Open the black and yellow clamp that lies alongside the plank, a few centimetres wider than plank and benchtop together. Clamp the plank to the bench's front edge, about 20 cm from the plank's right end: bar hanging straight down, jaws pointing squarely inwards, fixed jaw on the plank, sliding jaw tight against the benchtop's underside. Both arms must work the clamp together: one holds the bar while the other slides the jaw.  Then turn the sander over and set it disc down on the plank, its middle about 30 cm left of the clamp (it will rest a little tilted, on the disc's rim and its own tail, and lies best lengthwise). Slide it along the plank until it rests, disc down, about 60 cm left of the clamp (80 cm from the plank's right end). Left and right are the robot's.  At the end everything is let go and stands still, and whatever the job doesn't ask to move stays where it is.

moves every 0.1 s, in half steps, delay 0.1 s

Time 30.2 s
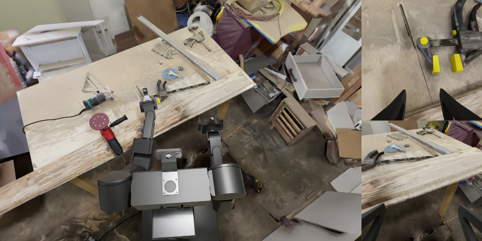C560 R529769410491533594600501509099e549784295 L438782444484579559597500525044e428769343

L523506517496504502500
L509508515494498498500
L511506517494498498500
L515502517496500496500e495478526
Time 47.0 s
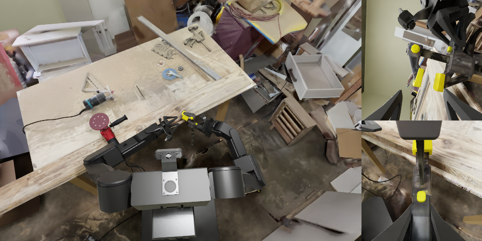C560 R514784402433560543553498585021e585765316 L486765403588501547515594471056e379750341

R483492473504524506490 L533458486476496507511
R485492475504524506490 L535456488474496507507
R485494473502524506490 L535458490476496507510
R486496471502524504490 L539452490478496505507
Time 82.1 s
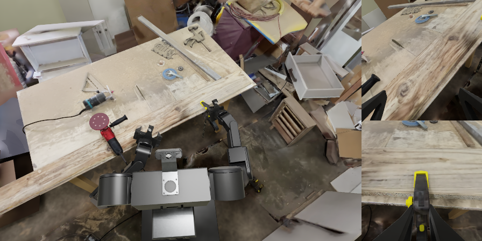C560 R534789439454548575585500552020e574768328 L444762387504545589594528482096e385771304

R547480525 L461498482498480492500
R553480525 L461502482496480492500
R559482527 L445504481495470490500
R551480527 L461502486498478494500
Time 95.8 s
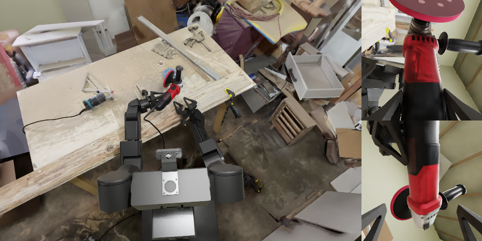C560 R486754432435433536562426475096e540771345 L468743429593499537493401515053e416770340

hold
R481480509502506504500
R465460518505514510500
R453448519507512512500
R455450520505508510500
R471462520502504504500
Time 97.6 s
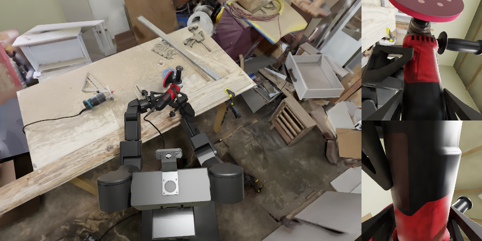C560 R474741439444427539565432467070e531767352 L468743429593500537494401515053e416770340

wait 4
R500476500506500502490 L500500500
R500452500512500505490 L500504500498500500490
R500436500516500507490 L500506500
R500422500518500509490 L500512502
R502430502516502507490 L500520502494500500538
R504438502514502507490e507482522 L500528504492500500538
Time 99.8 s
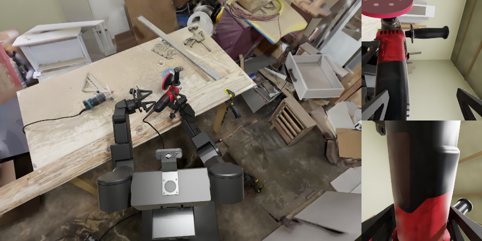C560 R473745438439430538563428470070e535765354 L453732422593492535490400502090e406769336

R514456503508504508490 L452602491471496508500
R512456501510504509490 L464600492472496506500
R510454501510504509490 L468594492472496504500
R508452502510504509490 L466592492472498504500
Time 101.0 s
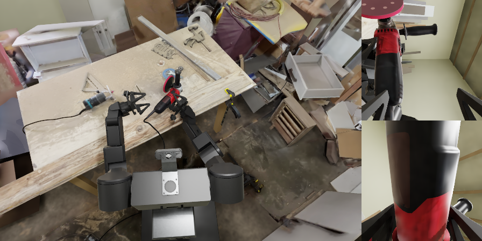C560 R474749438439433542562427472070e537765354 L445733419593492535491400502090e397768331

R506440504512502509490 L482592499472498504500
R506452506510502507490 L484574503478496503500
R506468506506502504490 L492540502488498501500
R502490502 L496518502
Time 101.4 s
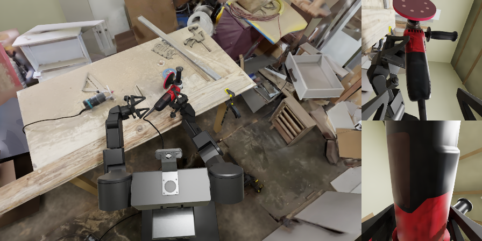C560 R475742439442428539564430467070e537764355 L444742419593497536491401513090e396769328

R498504498 L498510502
R498508498 L498508502
R498508498 L500506500
R498508498 L498504500
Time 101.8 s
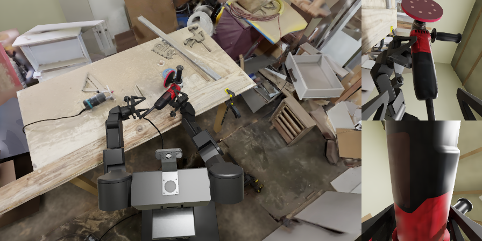C560 R475741439442428538564431467070e537763356 L443743419593497537492401514090e395769328

R498508498
R498508498
R498508498
R498508498
R500508500
R500506500
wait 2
R508506506492502492490 L475498483500492500500
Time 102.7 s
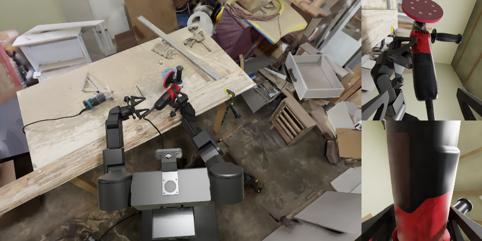C560 R475741439442428539564431467070e537764355 L443744419593498537492401514090e395770327

R517510511487504483490 L452496467500482500500
R530504504491504479490 L435488452504478500500
R532490498501504488490 L460480468506488500500
R530480502501504490490 L464472470508488498500
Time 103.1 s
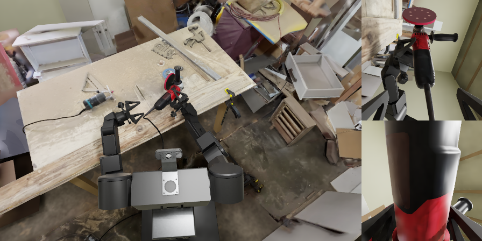C560 R476746441436439547556421474070e543764354 L435747414588501547492402517090e393772319

R524480505495504486490 L452472465506484498500
R526482501495504482490 L437480452504480498500
R524480495501502490490 L460484468504488498500
R528480500501504490490 L464478470506488498500
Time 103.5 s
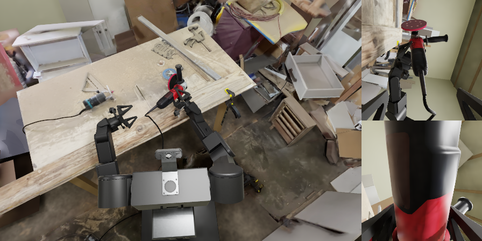C560 R479748443432450553547414479070e551763353 L426746408583501555491402516090e391774311

R534484508495506486490 L454476463506484498500
R536484506493506482490 L435480452506478500500
R526474499503504490490 L462484468504488500500
R530468502502504492490 L464478470504488498500
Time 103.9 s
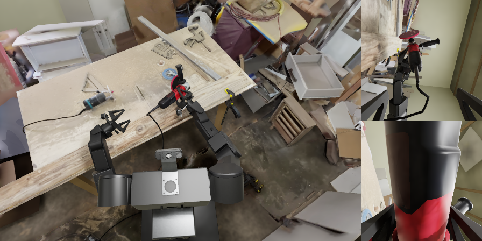C560 R483751444428464559535407486070e559761352 L416745401576501565489402514090e391775301

R534474510497506488490 L454476463506484498500e514510467
R535474510497506482490 L437482452506478500500e517512453
R532462508505504490490 L462486472504486500500
R535454512504506492490 L466484472504488500500
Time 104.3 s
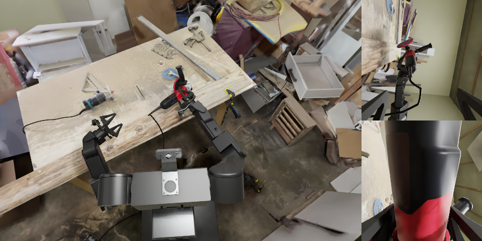C560 R486754445426478563524403494070e565759351 L406743394569500573488401512090e392776293

R539452520501508488490 L454482463504484500500
R539450520499506484490 L437484452504478500500
R527438516506504492490 L466486468504486498500e519508479
R533434518508504494490 L466484472504486498500e521508485
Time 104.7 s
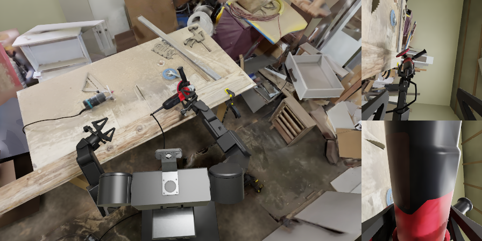C560 R490758446426493567513401503070e570756351 L396743388560501580487401511090e393777287

R537444522503506490490 L454480465506482500500
R541450524501508484490 L438482454506478500500
R533444520506506492490 L464490468502486500500
R535444524506506492490 L466488470504488500500
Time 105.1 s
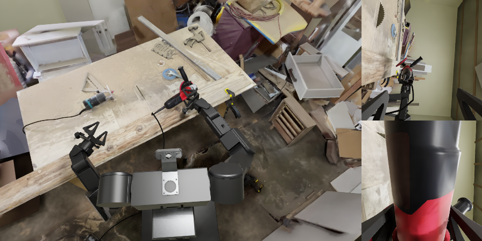C560 R493759447427505568502400509070e574752352 L387741382550501587486401509090e395777282

R537448526501508488490 L456484463504484500500
R539450526501508486490 L439484453504478500500e519506479
R535442524508506494490 L466486470504488500500e516506493
R538446528503508490490 L491488489504494500500
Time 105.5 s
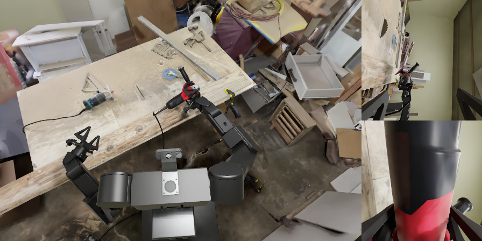C560 R496760448430517569492402517070e577748354 L378740375541500591485401507090e396777278

R544458531495510480490 L506492500
R548460533493512476490 L506490500
R550460535495512476490 L504492500
R544462537495512478490 L504490500
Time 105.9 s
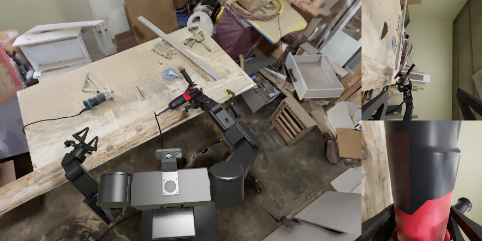C560 R500764449437538568476407530070e579742357 L377740374540500592485401507090e397778278

R540468534493512478490 L502492500
R534480532493512478490 L502492500
R532488532493512478490 L500494500
R528500534491514475490 L500496502
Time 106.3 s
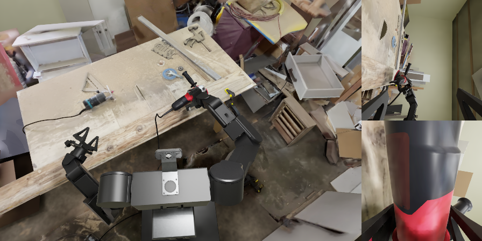C560 R505769449450557565460418541070e578737362 L378740374540500592485401506090e397778278

R518506533489514477490 L498496502
R510508531489512477490
R510508531489512477490
R516502535499512488490
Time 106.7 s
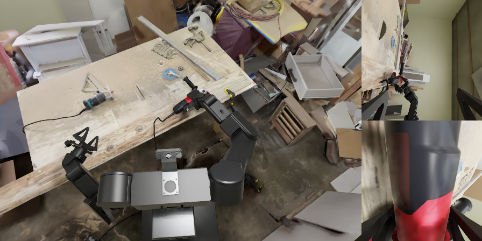C560 R505778449465574558448433553070e573734367 L377739374540499592485401506090e397778278

R520498537506510496490
R528498534506508500490
R529508526504508500490
R531524514498508496490
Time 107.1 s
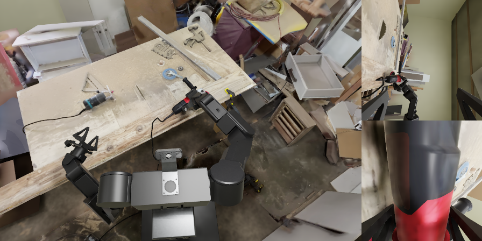C560 R504780451467575558447435554070e570734369 L377739374540499592485401505090e397778278

R536542504494510494490
R542560494488510491490
R547576485484510491490
R549578483484510491490
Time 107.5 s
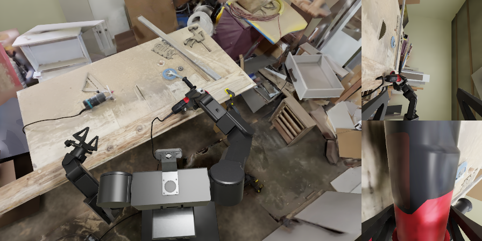C560 R504780452467574559447434553070e569734369 L377739374540499592485401505090e397778279

R551574485485510489490
R551572487485510489490
R551574485485512489490
R551574485484512491490
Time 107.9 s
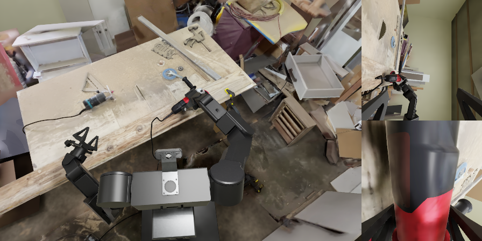C560 R503780452467574559447434553070e569734369 L377739374540499592485401505090e397778279

R547560491488510493490
R548548499490510493490
R544542500492510494490
R542534504494510494490
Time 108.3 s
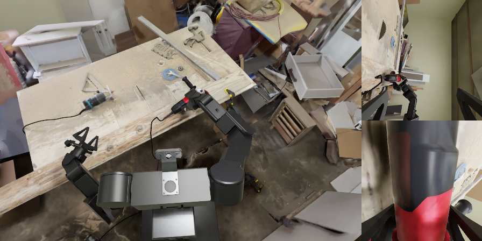C560 R503780452467574559447434553070e569734369 L377739374540499592485401505090e397778279

R540532504494510496490
R540528506496510496490
R538524508496510496490
R537518512498510496490
R535514514500508498490
R535512514500508498490
R535514512498510496515
R535514512498510496515
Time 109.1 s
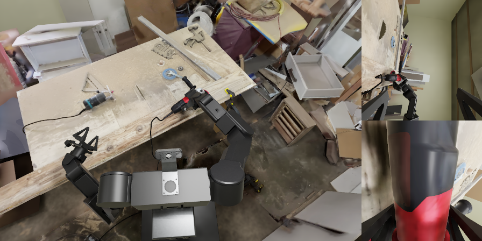C560 R503780452466573559447433552070e569734369 L377739374540499592485401505090e397778279

R535514510498510496514
R534526502494508494500
R534530500494506494500
R528528500494506496500
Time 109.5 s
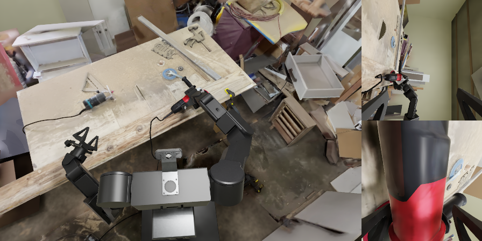C560 R504778454467572561449432552084e569734369 L377739374540499592485401505090e397778279

R516522495496504498500
R508516494
R504512494
R504512494
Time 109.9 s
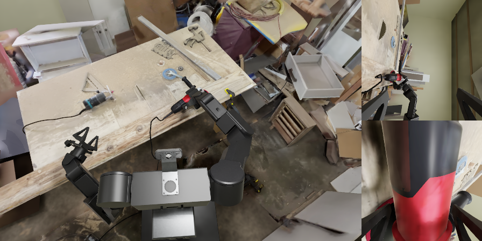C560 R506779454469572561449433553084e569734369 L377739374540499592485401505090e397778279

R504512494
R504508496
R506504498
R506504500
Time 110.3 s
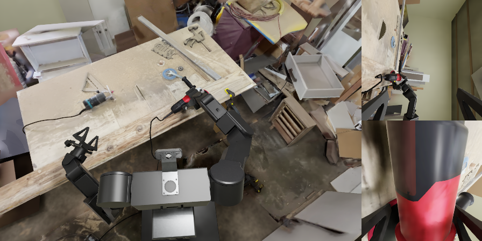C560 R506780454469573561449433554084e569734369 L377739374540499592485401505090e397778279

R506504500
R504502500
R506502500
R504502498
R504502500
R504502500
R504502498
R504502498
R485506489496498500500
R465508478494498502500
R446510471494496504500
R428514464494492506500
R414518457494488508500
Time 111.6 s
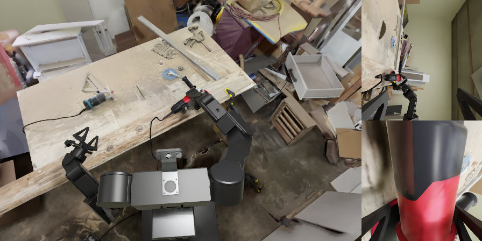C560 R506780453471574561450434556085e569735369 L377739374540499592485401505090e397778279

R405518451492488508500
R424510464494490506460
R443500479498490506460
R463502484498492504460
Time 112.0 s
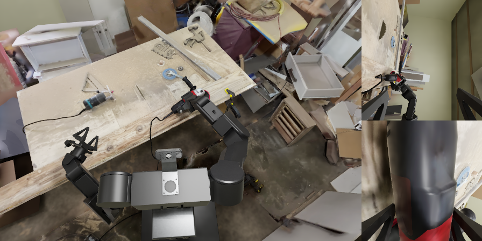C560 R498782448468575558450435557068e565738369 L377739374540499592485401505090e397778279

R467506482498492502460
R467506482498492502460
R467506482498492502460
R462484492500492508490
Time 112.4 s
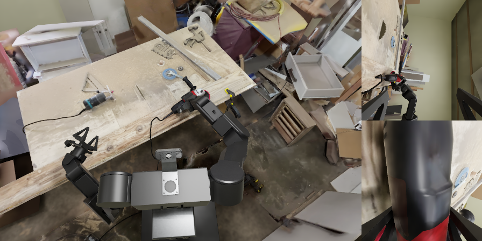C560 R497782448468575558450434557065e565738369 L377739374540499592485401505090e397778279

R456460500503492512490
R456450502501492516490
R454442503501492520490
R456452500501492520490
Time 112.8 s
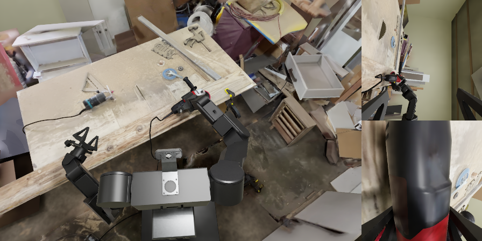C560 R497782447465576555452435559065e566738368 L377739374540499592485401505090e397778279

R460458498499494516490
R437464484501492514490
R409468473503490512490
R394470466503488512490
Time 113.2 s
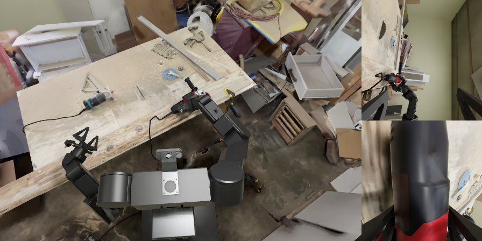C560 R497782446463577553454436562065e566739368 L377739374540499592485401505090e397778279

R370476453501486514490
R351480440501484514490
R353480442501478516490
R500500500500500500490
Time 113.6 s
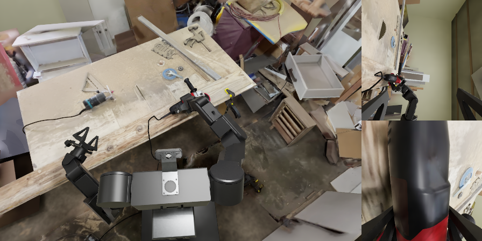C560 R495782445469577555456437564064e563742367 L377739374540499592485401505090e397778279

R500500500500500500490
hold
R488496497
R486478505502498508490
R483460513503496512490
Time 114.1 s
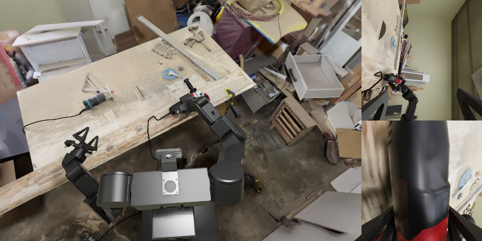C560 R494782444468577555456436563064e563742367 L377739374540499592485401505090e397778279

R481446519505496516490
R481434525505498518490
R483434525505498518490
R485436525505498516490
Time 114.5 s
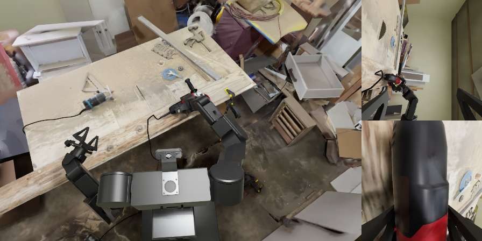C560 R494782444463577552459436565064e564742367 L377739374540499592485401505090e397778279

R487444523507500510490
R487452521508500506490
R487460517508500506490
R489466515506500504490
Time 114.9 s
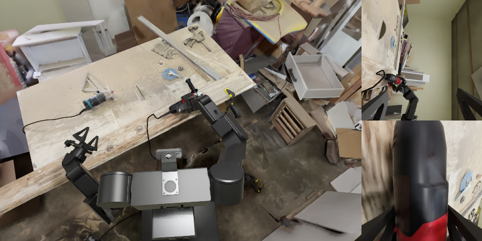C560 R495781444460577550461437567064e564741367 L377739374540499592485401505090e397778279

R491470514506500504490
R489470513506500504490
R491476512
R492480508504500502490
R494482508502500502490
R492480508
R491480510
R493480510
R493480510
R493480510
R493480510
R494484508
R494484508
R494484508
R496486508
R498486508
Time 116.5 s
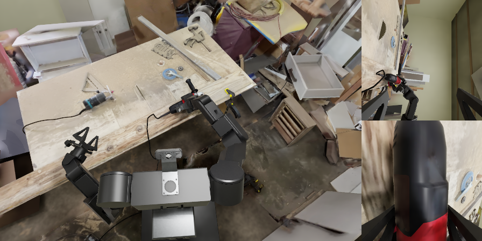C560 R495781444460577549461437567064e564741367 L377739374540499592485401505090e397778279

R500486508
R500486508
R498486508
R498488508
R500490506
R500490506
R500490506
R500490506
R500490506
R498490504
R498490504
R500490504
R500492504
R498490504
R498492504
R498492504
R500492504
R500492504
R484492497502498502490
R468494492502496502490
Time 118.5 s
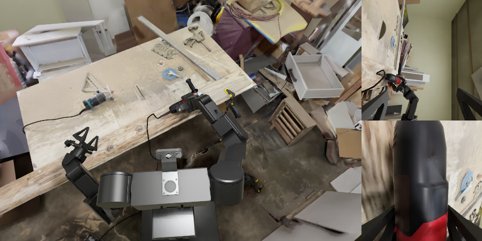C560 R495781444460577549461437568064e564741367 L377739374540499592485401505090e397778279

R457494484500492504490
R443494477500490506490
R434492470500490506490
R430492464500490506490
